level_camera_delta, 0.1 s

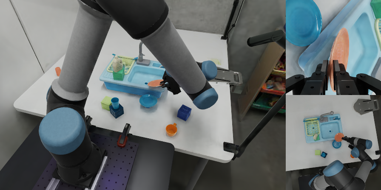R 104 634 711, -51 69 51, -42 -72 56, 7. Camera 792, 0 71 71, 100 0 0

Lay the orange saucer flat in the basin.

R468499571495502491493
